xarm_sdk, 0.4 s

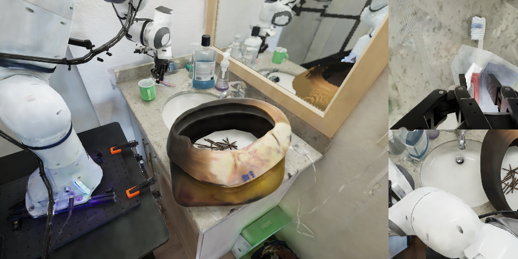R 483 413 20, -9 14 -99, 86 50 -1, 31. Camera 128 -498 565, 40 60 -69, 85 -52 3
arm.set_servo_cartesian([483.3, 413.0, 19.9, -179.4, -9.8, 120.2])
arm.set_gripper_position(305)

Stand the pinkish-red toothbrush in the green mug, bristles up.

arm.set_servo_cartesian([482.4, 412.8, 19.1, -179.7, -9.8, 120.1])
arm.set_gripper_position(302)
